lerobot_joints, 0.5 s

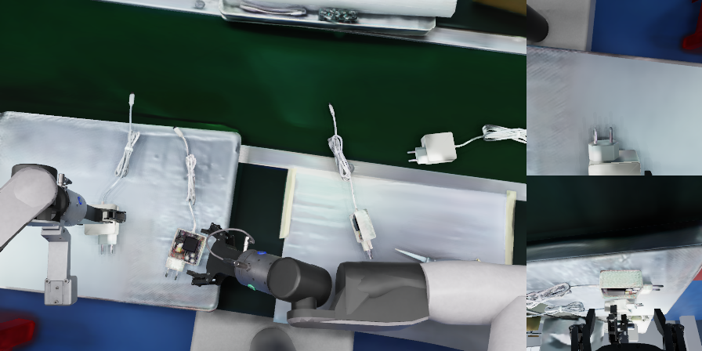R joints 50 22 -88 -118 -114 -51 21, 222 174 106, 12 69 -72, -98 17 1, 70. L joints -62 92 88 -114 42 -50 -52, 259 385 66, 1 0 -100, -15 99 0, 69. Camera 193 56 981, 21 3 -98, 13 -99 0
{"right_j1.pos": 49.5, "right_j2.pos": 21.8, "right_j3.pos": -87.8, "right_j4.pos": -118.1, "right_j5.pos": -113.8, "right_j6.pos": -50.7, "right_j7.pos": 21.2, "right_grip.pos": 99, "left_j1.pos": -62.2, "left_j2.pos": 91.8, "left_j3.pos": 88.1, "left_j4.pos": -114.2, "left_j5.pos": 41.8, "left_j6.pos": -50.2, "left_j7.pos": -52.0, "left_grip.pos": 98}

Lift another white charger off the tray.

{"right_j1.pos": 53.5, "right_j2.pos": 21.8, "right_j3.pos": -87.5, "right_j4.pos": -120.2, "right_j5.pos": -107.7, "right_j6.pos": -50.9, "right_j7.pos": 24.5, "right_grip.pos": 100, "left_j1.pos": -61.4, "left_j2.pos": 90.8, "left_j3.pos": 88.9, "left_j4.pos": -113.5, "left_j5.pos": 43.8, "left_j6.pos": -49.5, "left_j7.pos": -50.4, "left_grip.pos": 42}
